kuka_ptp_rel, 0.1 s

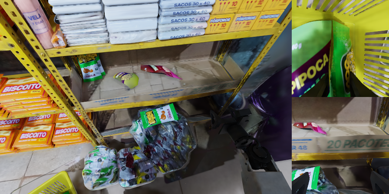R joints 25 -12 -8 124 -13 -20 10, 495 -274 638, 97 17 -17, 18 -98 0, 84. L joints -15 45 -42 -35 101 7 36, 131 584 97, 52 -21 -83, 54 -68 50, 28. Torso joints -593. Base. Camera 164 59 1182, 60 0 -80, 0 -100 0

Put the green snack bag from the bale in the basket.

R: GRIP(83.9)
L: PTP_REL {A1 0.71, A2 -0.68, A3 -0.28, A4 1.66, A5 -0.38, A6 0.12, A7 0.47}
L: GRIP(24.2)
